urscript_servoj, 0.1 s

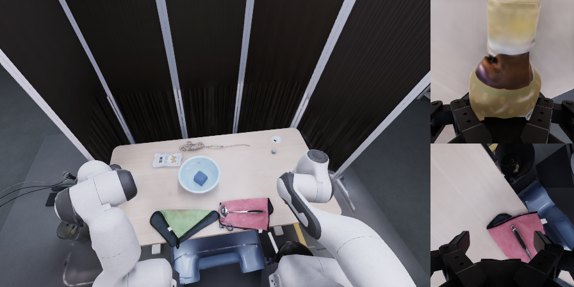R joints 4 -40 5 -160 3 120 70, 325 -330 258, 1 0 -100, -86 52 -1, 85. L joints 2 28 23 -131 42 178 66, 507 616 42, 22 35 -91, -84 55 1, 59. Camera -59 37 1149, 62 -2 -78, -3 -100 0
servoj([0.0715, -0.6911, 0.0817, -2.7853, 0.0572, 2.1003, 1.2269]) # right
rq_move(1) # right
servoj([0.0366, 0.4908, 0.4006, -2.2897, 0.7308, 3.1133, 1.1463]) # left
rq_move(78) # left

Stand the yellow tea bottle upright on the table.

servoj([0.0823, 0.3729, 0.3563, -2.3326, 0.7118, 3.0564, 1.2025]) # left
rq_move(199) # left
